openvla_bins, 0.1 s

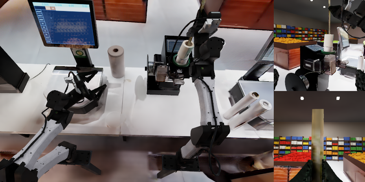R 261 -321 625, 1 -100 6, 100 1 2, 14. L -168 -53 686, 81 -58 6, 54 71 -46, 94. Camera 1000, 3 -55 -83

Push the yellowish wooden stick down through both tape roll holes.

128 129 130 128 128 128 1 128 128 128 128 128 128 255
